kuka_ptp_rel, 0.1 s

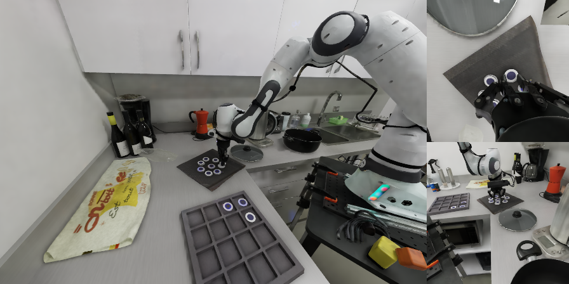R joints -8 47 14 -107 -24 152 -26, 613 82 29, 1 -1 -100, -76 65 -1, 35. Camera 299 654 498, 49 -74 -46, -83 -56 2

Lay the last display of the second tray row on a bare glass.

GRIP(0.0)
